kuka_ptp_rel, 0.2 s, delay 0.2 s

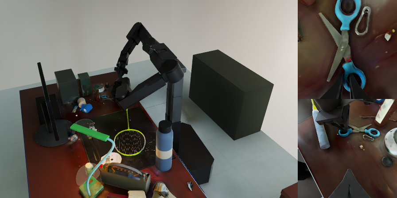R joints -45 92 83 -122 -57 18 8, 372 -284 100, 39 63 -67, 85 -53 0, 0. L joints 61 3 -100 98 67 65 -65, 445 -138 13, 23 -19 -96, -64 -77 0, 11. Torso joints 100. Base. Camera 747 1666 1252, -25 -79 -56, -95 31 0

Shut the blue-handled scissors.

L: PTP_REL {A1 1.72, A2 -0.64, A3 -0.19, A4 1.89, A5 0.32, A6 -2.31, A7 -1.46}
L: GRIP(0.0)
